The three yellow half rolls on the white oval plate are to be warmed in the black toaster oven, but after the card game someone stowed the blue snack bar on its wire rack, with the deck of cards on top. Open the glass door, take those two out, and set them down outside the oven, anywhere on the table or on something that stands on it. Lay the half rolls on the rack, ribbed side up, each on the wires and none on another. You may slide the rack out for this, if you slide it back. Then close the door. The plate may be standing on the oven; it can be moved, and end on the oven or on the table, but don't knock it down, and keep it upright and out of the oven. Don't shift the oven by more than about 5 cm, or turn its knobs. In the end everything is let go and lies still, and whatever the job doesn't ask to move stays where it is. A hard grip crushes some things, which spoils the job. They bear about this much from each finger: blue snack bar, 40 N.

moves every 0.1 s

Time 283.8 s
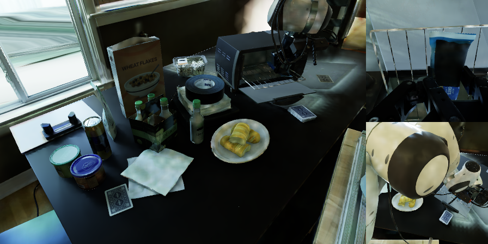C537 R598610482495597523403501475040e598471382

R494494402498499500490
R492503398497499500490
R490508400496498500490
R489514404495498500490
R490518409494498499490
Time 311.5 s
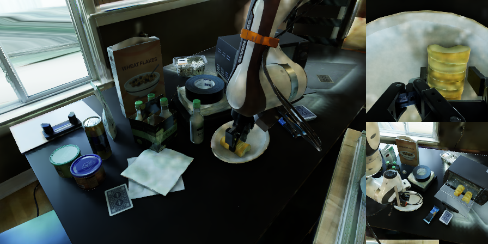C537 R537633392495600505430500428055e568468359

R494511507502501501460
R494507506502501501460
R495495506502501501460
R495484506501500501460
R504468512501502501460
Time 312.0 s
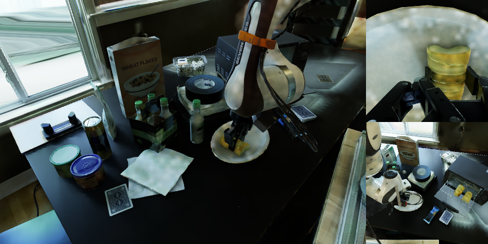C537 R536632394494600506430500429048e568468359

R513454518501504500490
R529447533500509500490
R541445544499512501490
R549453554499516501490
R553461561498518501490
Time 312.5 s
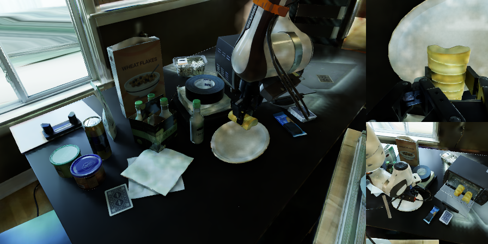C537 R547617411495600508421501439048e578460353

R551472566498519500490
R545479571498520500490
R539486579499520500490
R536491584499520499490
R534498589499518498490
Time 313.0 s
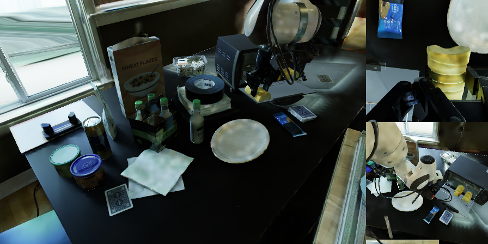C537 R563608438494599509409498460048e585459358

R532505592499517497490
R528511592499513497490
R524515592499510497490
R519519584498506498490
R514520575498503498490
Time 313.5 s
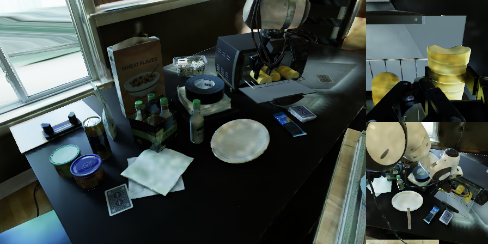C537 R573608469497599510404499473048e581469372

R508523557
R504524542
R501525526
R500524515
R500518508
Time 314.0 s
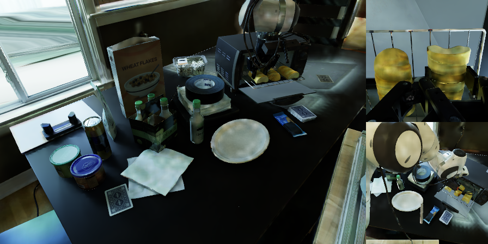C537 R574614480498600509404500473048e579478382

R501511506
R502506505
R502505505
R503505504
R503505504
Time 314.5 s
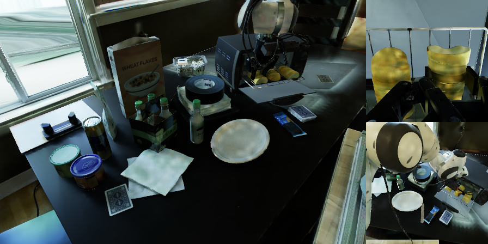C537 R574615481498600509404500473048e578479383

R503505503
R502504502
R502504501
R501503500
R501503500
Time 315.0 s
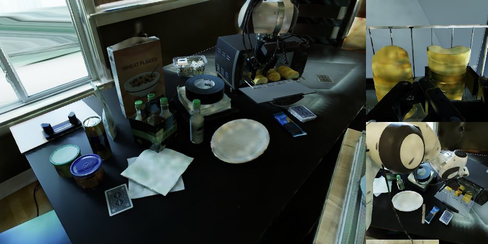C537 R574616482497600508404500473048e579480384

R501503499
R501503499
R501503499
R501503499
R501503499
R501503499
R501503499
R501503499
R501503499500500499515
R501502499500500499515
R501493499500500499515
R500481500500500500509
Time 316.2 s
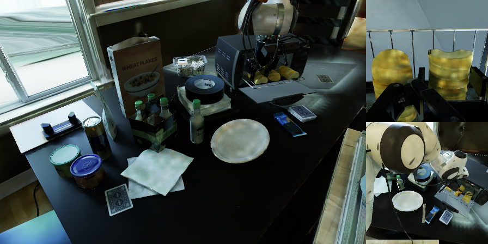C537 R575617481498600507404500473063e578480384

R500466501
R501454499
R512453483501500500460
R522456468502500499460
R538472449506499497460
